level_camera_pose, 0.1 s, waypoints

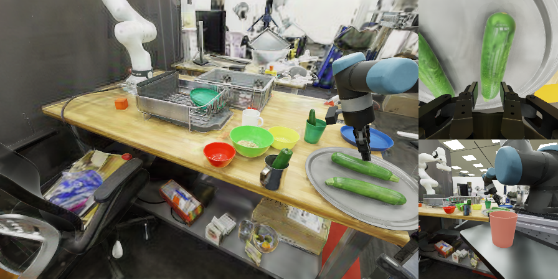R 499 371 512, 41 88 -24, 55 -3 84, 32. Camera 454, 1 54 84, 100 -2 0
R625593378541588476555497584032

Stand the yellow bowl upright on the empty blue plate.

R625592378534593490546492589032
